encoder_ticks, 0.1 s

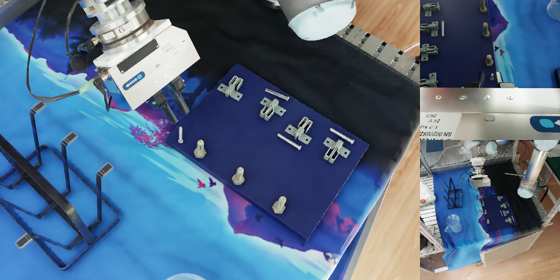R joints -29 -92 118 -94 -56 -124, 419 100 93, 0 64 -77, 100 -1 0, 19. Camera 704 390 725, -39 -30 -87, -68 73 5
1721,998,3391,974,1406,642,19

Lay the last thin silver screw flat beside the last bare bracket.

1727,1002,3390,968,1408,648,20
